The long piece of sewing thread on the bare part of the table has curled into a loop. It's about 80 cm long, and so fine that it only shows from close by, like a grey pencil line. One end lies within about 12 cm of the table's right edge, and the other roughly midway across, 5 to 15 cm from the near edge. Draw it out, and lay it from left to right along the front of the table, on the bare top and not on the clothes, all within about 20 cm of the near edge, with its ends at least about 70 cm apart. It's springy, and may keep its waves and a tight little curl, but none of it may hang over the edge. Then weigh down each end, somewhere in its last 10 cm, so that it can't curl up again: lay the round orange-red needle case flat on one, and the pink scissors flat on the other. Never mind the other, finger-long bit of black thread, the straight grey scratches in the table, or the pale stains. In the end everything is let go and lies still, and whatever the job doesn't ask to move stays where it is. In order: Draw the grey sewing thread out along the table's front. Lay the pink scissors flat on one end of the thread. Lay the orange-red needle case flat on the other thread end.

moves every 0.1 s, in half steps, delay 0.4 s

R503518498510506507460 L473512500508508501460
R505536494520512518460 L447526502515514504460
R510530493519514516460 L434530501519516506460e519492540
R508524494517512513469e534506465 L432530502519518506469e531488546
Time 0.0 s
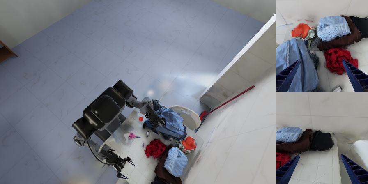C563 R487837228582527449447500415104e375830295 L559838313556556439427499432103e483835390

R508526497517510513482e522498452 L434530501519520506482
R506526495515508514494 L432532502519518506493
R508526497515508514500 L433530499519518506500e527490520
R506526495515510514500 L433530499519518506500e535488521
R508526494517512513500e532494455 L434528501520518503500
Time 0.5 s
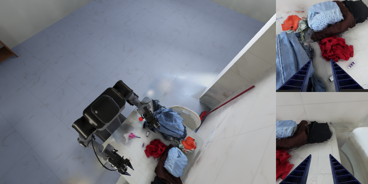C563 R488845227572544447438506421044e384832292 L545845314546567442419505442044e486834396

R508528494517512513500e528488447 L433528499518518504500
R506528495513508515500 L433528499518518504500
R506526498515508514500 L434528498518518504500e529492492
R508528497517510513500 L432528498519518506500e535490490
R506526495517510513500e535486463 L434528501519518506500
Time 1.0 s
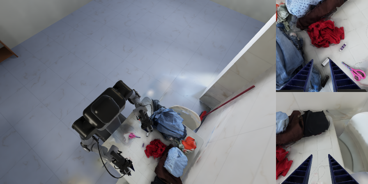C563 R490852226561560448430509429041e394832283 L528853315534579449411509456040e490832399

R506528495517510513500e531482458 L434530501519518506500
R504526492515510514500 L434532501519518506500
R505528496515510514500 L434530501519518506500
R506528495515510514500 L438530503520520503500e592454463
R505528496518510514500e536478469 L440530502521520502500
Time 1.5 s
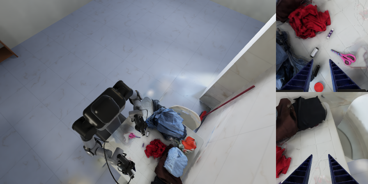C563 R491859225548574453423510436041e403829275 L511861315522588459405511472040e496830395

R505526496517512513500e533474464 L440530502520518503500
R501526492513510515500 L438530503520518503500
R504530495516510515500 L435530503520518503500e519480437
R505528496518512514500 L440528502520518503500
R506526498517510513500 L443528500518518504500
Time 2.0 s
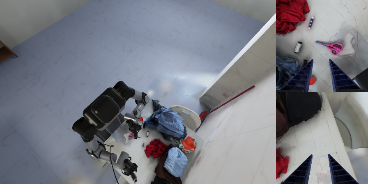C563 R492866224535586461417509445041e414825269 L494869315512595472401509489040e511823386

R503524498514508512500e528470474 L448526503516516505500
R502520499513508511500e523470474 L458522503514512502500e499486454
R500516493507506510500 L467518502511510502500e507480455
R502512496506504505500 L479512498507508500500
R502512499506504505500 L481510501506504501500
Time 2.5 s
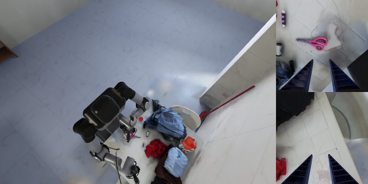C563 R493873223521594472412505454041e423819264 L477876316504599487400505506040e512821372

R504512499506506505500 L481508501506504501500e509480471
R504512499506506505500e517476485 L484508502506504501500e516472468
R503510500506504505500e513478483 L493506497504506499500
R498508494505502506500 L491506501
R500508497505502504500 L487506499503502500500e510478476
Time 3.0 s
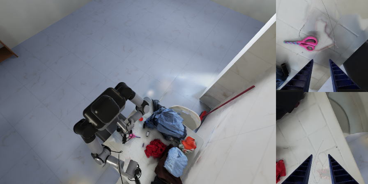C563 R494876222513597477409502459041e429814260 L469880317501600495401502513040e511819363

R502510499505504504500 L487506499504504502500e515470469
R503510500505504504500 L496504498
R503504500
Le503492490
Le504490492
